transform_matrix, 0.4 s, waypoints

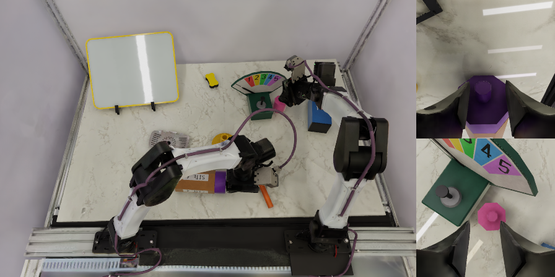R 502 -248 114, 64 51 -57, 62 -78 1, 38. L 182 -43 42, -2 -8 -100, -100 7 2, 46. Camera -165 11 963, 50 3 -87, 0 -100 -3
right matrix: 0.445 0.624 0.642 0.502 0.362 -0.781 0.509 -0.248 0.819 0.006 -0.573 0.114; gripper: 0.038
left matrix: -0.073 -0.997 -0.021 0.182 -0.994 0.074 -0.079 -0.043 0.081 0.015 -0.997 0.042; gripper: 0.046

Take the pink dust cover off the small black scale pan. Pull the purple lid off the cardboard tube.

right matrix: 0.431 0.624 0.652 0.488 0.362 -0.781 0.508 -0.250 0.826 0.017 -0.563 0.126
left matrix: -0.074 -0.997 -0.007 0.188 -0.994 0.075 -0.081 -0.043 0.082 0.001 -0.997 0.043
